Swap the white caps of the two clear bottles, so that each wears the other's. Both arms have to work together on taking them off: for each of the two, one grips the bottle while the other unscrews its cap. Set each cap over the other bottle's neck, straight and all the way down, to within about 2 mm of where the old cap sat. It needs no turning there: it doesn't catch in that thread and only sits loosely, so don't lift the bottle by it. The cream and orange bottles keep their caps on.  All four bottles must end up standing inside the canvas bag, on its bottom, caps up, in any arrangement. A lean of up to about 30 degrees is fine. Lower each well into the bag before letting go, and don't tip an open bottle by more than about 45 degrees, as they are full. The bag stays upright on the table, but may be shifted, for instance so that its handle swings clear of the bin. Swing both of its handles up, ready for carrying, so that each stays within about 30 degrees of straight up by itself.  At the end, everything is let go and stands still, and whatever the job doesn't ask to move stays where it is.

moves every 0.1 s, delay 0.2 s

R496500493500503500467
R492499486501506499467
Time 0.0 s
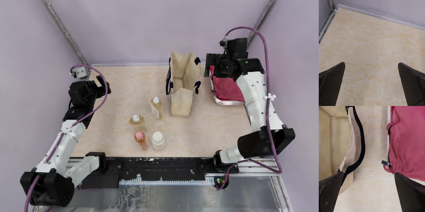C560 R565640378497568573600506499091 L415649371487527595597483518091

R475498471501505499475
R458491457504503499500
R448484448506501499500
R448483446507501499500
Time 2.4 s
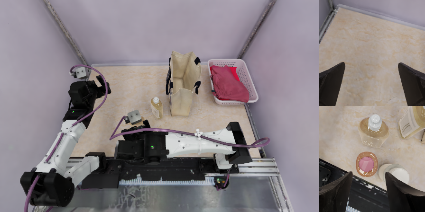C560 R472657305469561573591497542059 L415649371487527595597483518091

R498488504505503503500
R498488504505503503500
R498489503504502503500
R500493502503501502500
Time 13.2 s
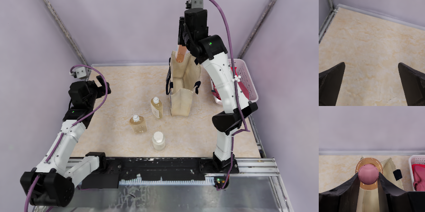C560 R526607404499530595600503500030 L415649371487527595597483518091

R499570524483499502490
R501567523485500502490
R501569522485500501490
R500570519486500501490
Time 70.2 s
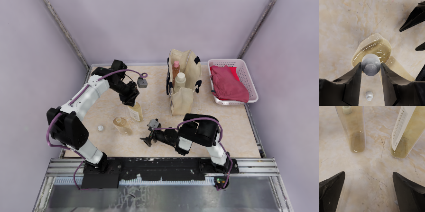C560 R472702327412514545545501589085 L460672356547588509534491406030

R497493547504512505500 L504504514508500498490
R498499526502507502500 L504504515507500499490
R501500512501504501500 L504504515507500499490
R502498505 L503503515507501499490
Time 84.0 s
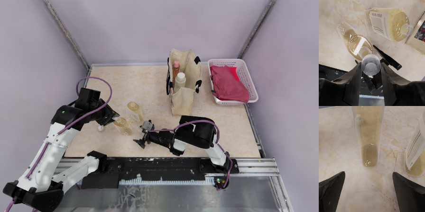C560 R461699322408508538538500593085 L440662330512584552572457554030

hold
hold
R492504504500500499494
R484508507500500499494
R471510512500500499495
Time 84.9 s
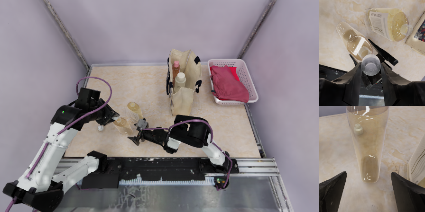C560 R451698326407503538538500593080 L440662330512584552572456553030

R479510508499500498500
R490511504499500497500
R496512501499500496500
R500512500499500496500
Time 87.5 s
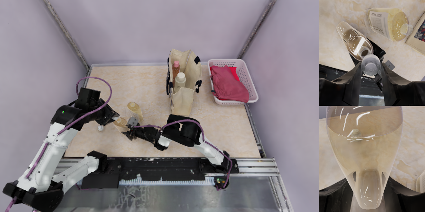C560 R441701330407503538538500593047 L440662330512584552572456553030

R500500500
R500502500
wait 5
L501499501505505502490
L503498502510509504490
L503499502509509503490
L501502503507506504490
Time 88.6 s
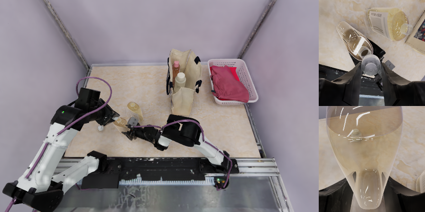C560 R441701330407503538538500593047 L440661330513584553573456552030

L498507505503502504490
L497509505501501504490
L497509504500501503490
L497509504500501503490
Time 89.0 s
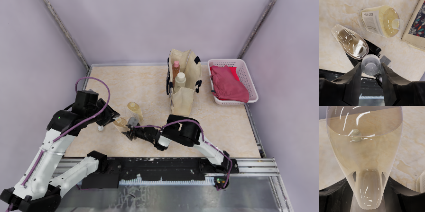C560 R441701330407502538538500593047 L441658329516579559576452544030

L497508504
L498505503
L498502502
L499500502
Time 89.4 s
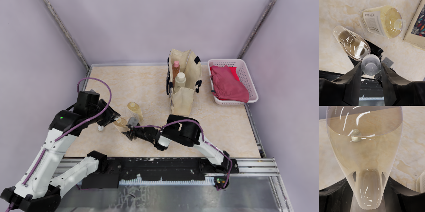C560 R441701330407502538538500593047 L441661330516580559578453543030

hold
hold
L499503501
L498506502501501500490
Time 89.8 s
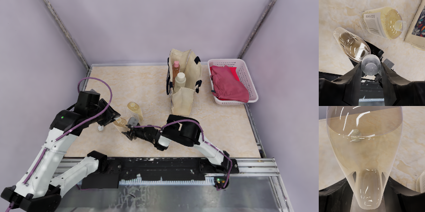C560 R441701330407502538538500593047 L441661330515579559578454542030

L496510501
L496512500501501499490
L498509499
L501506499501502498490
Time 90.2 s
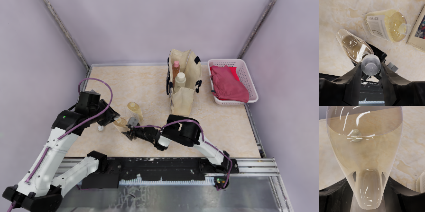C560 R441701330407502538538500593047 L439664331513580558578456544030

L503504498501502497490
L504506498500502497490
L503506497
L504504496
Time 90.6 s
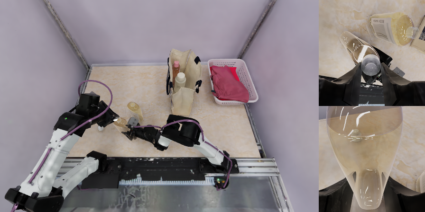C560 R441701330407502538538500593047 L437667331512580558578456545030

L505501497500502498490
L505499497501502498490
L505498498500502498490
L505498498500501497490
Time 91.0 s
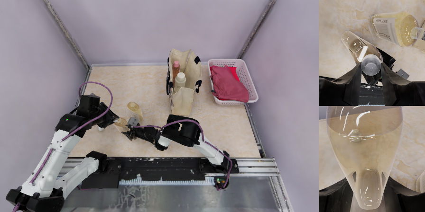C560 R441701330407502538538500593047 L437669331511581558578456545030

L505498497500502497490
L505498497500502497490
L504498498
L504499498
L503499498
L501500499
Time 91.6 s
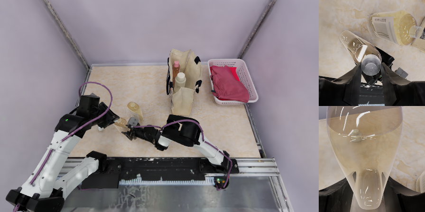C560 R441701330407502538538500593047 L438669331513580558578455544030

hold
L501500501500498500490
L503500502
L504500502
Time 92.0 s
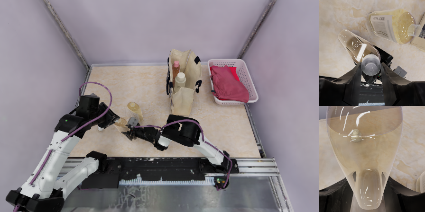C560 R441701330407502538538500593047 L438668330515580558578454543030

L505501503
L504500504501497501490
L507499504
L504501503502502503490
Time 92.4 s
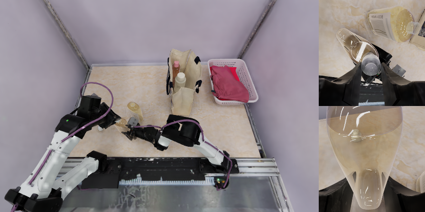C560 R441701330407502538538500593047 L440668330515580558578454543030

L502504502502505506490
L502504502502512509490
L502504502503517513490
L503504502503521516490
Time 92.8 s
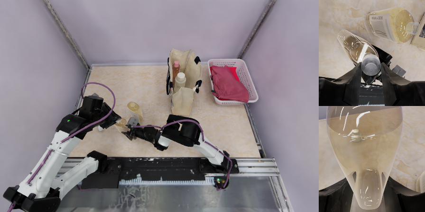C560 R441701330408502538538500593047 L440668330513579560580456541030

L503503502503523518490
L503503502503524519490
L502501502503524519490
L502500501503525519490
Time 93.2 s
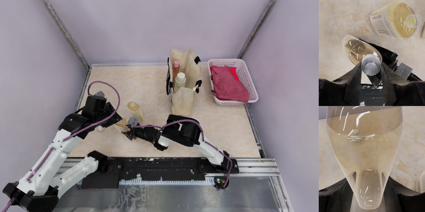C560 R441701330408502538538501592047 L441669331513579560591467525030

L502500501503525519490
L506500500503527517490
L509500499503528515490
L509500499503526512490
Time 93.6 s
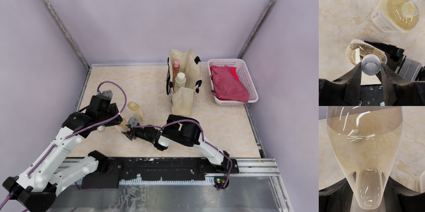C560 R441701330408502538538501592047 L441670331513579560598483502030

L508500499503525509490
L508501498502524506490
L508502498501523505490
L505504499500518502490
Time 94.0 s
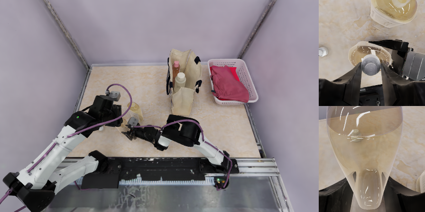C560 R441701330408502538538501592047 L442671331515580558598497480030

L503505499499512500490
L503504499499508499490
L503503498499506499490
L503502498499504499490
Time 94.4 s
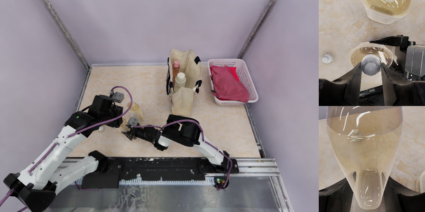C560 R441701330408502538538501592047 L442672331520580557594501466030

L503502498499503499490
L503502498
L503502498
L503503498
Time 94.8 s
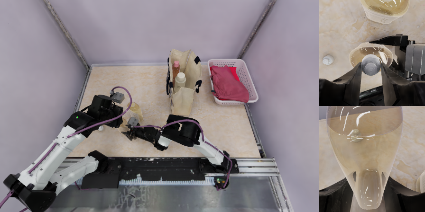C560 R441701330408502538538501592047 L442672331521580556593501464030

L503502498
L502502498
L502502499
L502502499
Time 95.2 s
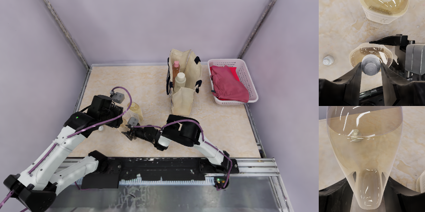C560 R441701330408502538538501592047 L442672331522580556593501463030

L502502499
L501502499
L501502499
hold
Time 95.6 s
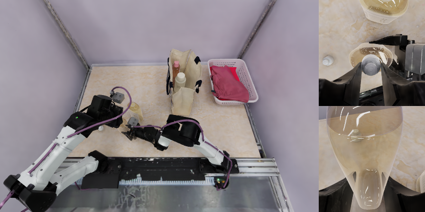C560 R441701330408502538538501592047 L442672331522580556593501463030

L501501499
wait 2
L501501499499500499527
L501501499499500499527
L501501499499500499526
L495500501500498502500
L494500501501497503500
L494500501501497503500
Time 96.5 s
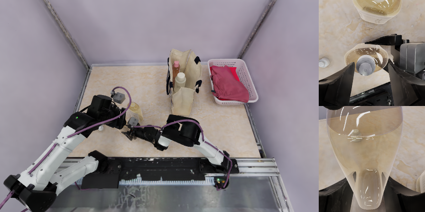C560 R440701330408502538538501592047 L444672331526579555592497460056

L494500501501497503500
L494501501500498503500
L495501501500498503500
L492495494497499504500
L489488487494499505500
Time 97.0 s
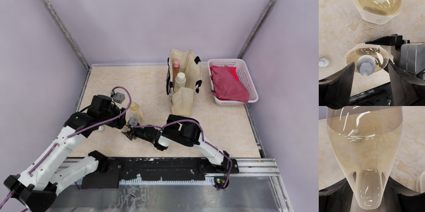C560 R440701330408502538538501592047 L444672331525580555592498461056

L489474486493497505500
L490459491496495503500
R500500500500500500531 L486455487502494500500
R500500500500500500531 L479462478506493498500
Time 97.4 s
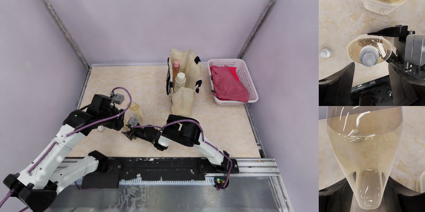C560 R440701330408502538538501592047 L441670327520585549593500463056

R500500500500500500529 L472477479510492496500
R499491501502500504500 L469483489515490494500
R511511496495500487500 L460507510514484496500
R524537491488500469500 L457530525510481498500
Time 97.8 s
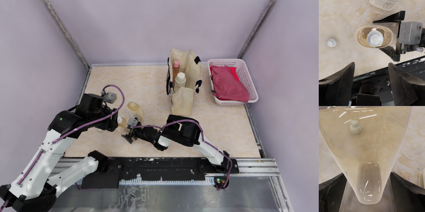C560 R441705329408509538538500593076 L435661322518582554596499471056

R531524488485500461500 L455544537508480500500
R533499487484500461500 L457545544510482500500
R533489487484500462500 L459543544511484501500
R527478489486500465500 L459544542509485501500
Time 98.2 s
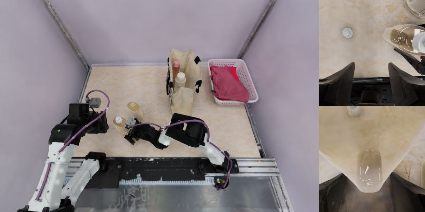C560 R445710328412531536537500593076 L419675323501582558600499500056

R521474492486501466500 L466541533505488501500
R521476492486501466500 L472537526503490500500
R520476492486501466500 L482522522504495501500
R519475492487501467500 L487512518505498501500
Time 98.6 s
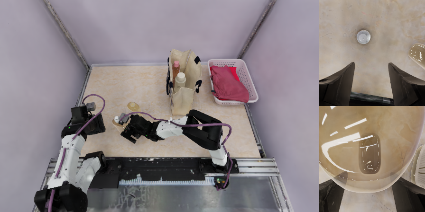C560 R450703326427562529537500593076 L407695327489585551598500522056

R504475498490501474500 L491499518507500501500
R493480502492501479500 L493493517508501502500
R490488504495502486500 L496491515507502501500
R488489505497502492500 L498491513507503501500
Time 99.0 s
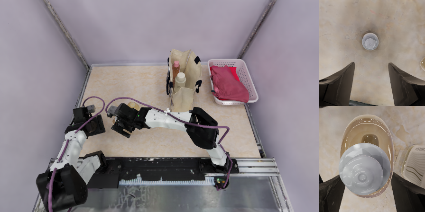C560 R447690327443579522536500593076 L403703328487587547596500527056

R497493501498502495500 L498492512506503501500
R500494500499502498500 L498492512506503501500
R503496499 L499492510505502501500
R501496500 L499493508504502501500
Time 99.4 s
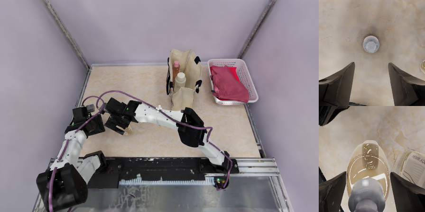C560 R442688329449584519536500593076 L403702330486586549596500527056

R499495501 L500495506503501501500
R498495501 L500495504
R498495501 L500496503
R498495501 L500497501
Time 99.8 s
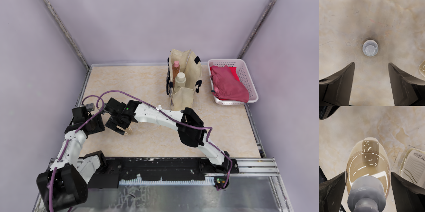C560 R443688328451585519536501593076 L403702331487584552597500525056

R498495501 L500498501
R498495501
R499495502
R499495502
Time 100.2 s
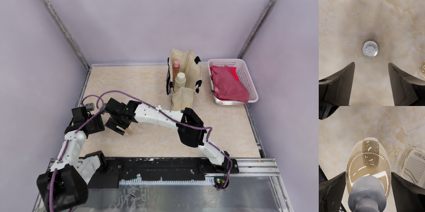C560 R443688328451585519538501593076 L402701332486584553597500525056

R499495502
R499495501
R499495501501500501460 L496505511502500500500
R499495501501500501460 L492511521504500501500
R499496501501500501460 L492517520503499501500
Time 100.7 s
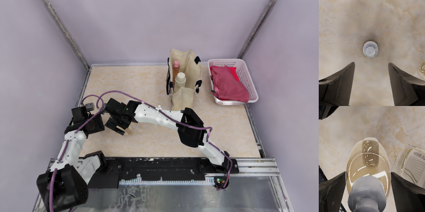C560 R443688328451585520538500593071 L402701332486584553597500525056

R498496501500499501460 L496521514
R498496501500499501460 L498521505
R498496501500499501460 L499519500501500500500
R498496501 L500522494498500499500
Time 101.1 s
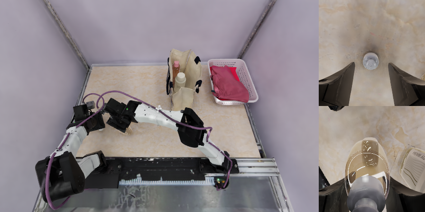C560 R443688328451585520538500593049 L401704337486583555597500525056

R498496500 L502523490496500499500
R498496500 L503520489496500499500
R498496500 L503515490497500499500
R498496501 L502511492
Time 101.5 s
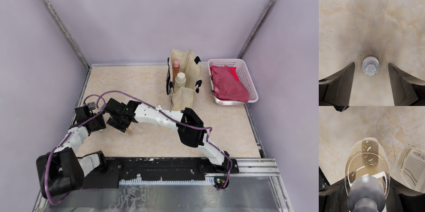C560 R443688328452585520538500593049 L401708337486583555597500525056

R497496501 L501510492
R496496502 L502511491497500499500
R496496502 L502511491497500499500
R496497502 L502510492497500499500
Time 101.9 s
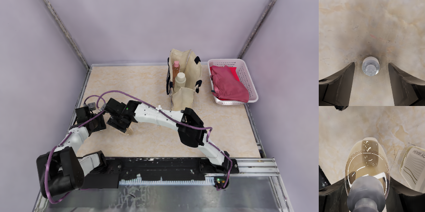C560 R444688328452586520538500593049 L401709338486582555597500525056

R496497502 L501506495
R496498502 L500502498
R496498502
R496498502
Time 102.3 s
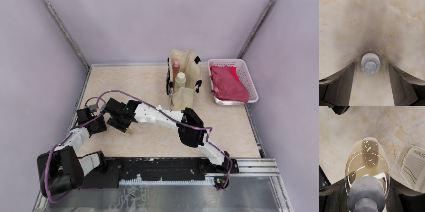C560 R444688328452586520538500593049 L401711335486584553597500525056

R496498502
R496498502
R497498502
R498499501
hold
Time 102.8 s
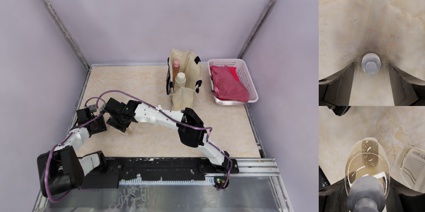C560 R443687328451585520538500593049 L401711335486584553597500526056

hold
hold
hold
hold
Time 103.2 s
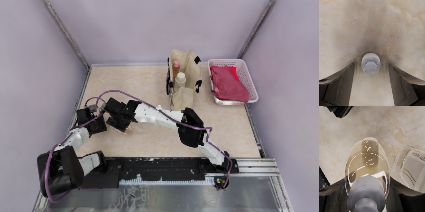C560 R443687329451585520537500593049 L401711335487584553597500525056

R508493497499501496490 L500500500500500500460
R516486495498502492490 L500500500500500500460
R515467497499503496490 L500500500500500500460
R514455500501504499490 L500500500500500500471
R525446499501506501490 L500500500500500500471
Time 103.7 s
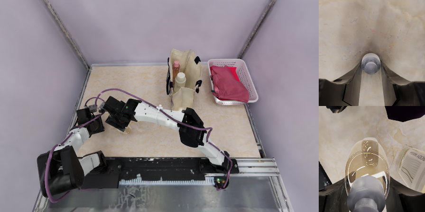C560 R443681329450584520537500593049 L401711335487584553597500525030

R536435499502508501490 L500500500500500500471
R545422500503510504490 L502497492496500499490
R547406502506512507490 L505494485492500498490
R541394512510517514490 L504483486493500498490
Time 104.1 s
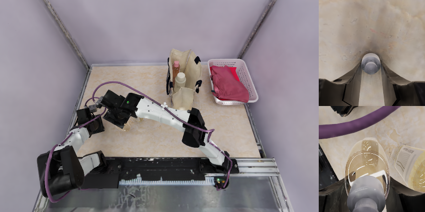C560 R445671328449583521538500592049 L401711335487584553597500525030

R536391520513522519490 L503473491495500498490
R542408520513527516490 L500464502500500500490
R550427517512530512490 L498461507503500501490
R556442512510531508490 L498468507
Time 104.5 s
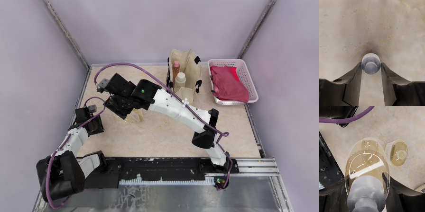C560 R453642331440572534548499587049 L402707333488586549597499525030

R558447511510532507490 L498474506502500501490
R552447511509530510490 L499483504
R545445510510527513490 L500489502
R549455518508526512490 L500491501
